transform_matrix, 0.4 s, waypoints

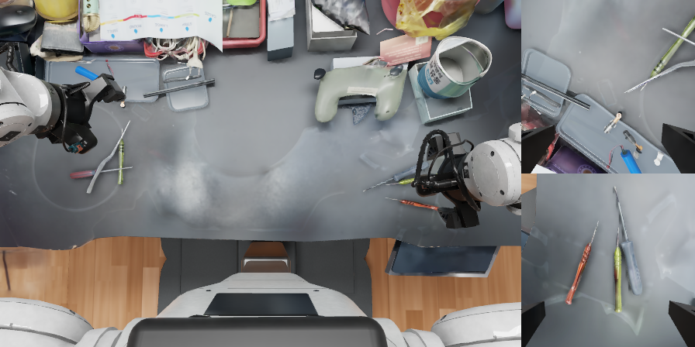R 196 -315 135, 0 0 -100, 99 17 0, 89. L 326 294 153, 20 -15 -97, -52 82 -23, 90. Camera 142 -6 854, 10 2 -99, 0 -100 -2
right matrix: -0.167 0.986 0.001 0.196 0.986 0.167 0.000 -0.315 0.000 0.001 -1.000 0.135; gripper: 0.089
left matrix: -0.830 -0.522 0.196 0.326 -0.551 0.821 -0.148 0.294 -0.084 -0.231 -0.969 0.153; gripper: 0.090

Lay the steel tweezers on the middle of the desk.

right matrix: -0.167 0.986 0.000 0.196 0.986 0.167 0.001 -0.315 0.001 0.000 -1.000 0.135
left matrix: -0.940 -0.341 0.000 0.268 -0.341 0.940 -0.002 0.338 0.001 -0.002 -1.000 0.136
